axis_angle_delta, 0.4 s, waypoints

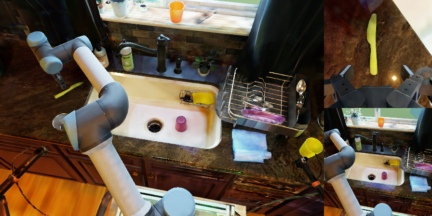R 511 683 105, 0 0 -100, -65 -76 0, 85. Camera -204 27 1118, 54 9 -84, 17 -99 0

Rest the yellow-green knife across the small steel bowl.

position: 2.4 -0.5 -7.1; rotation: -0.27 0.20 0.94 1.2; gripper: 3.6
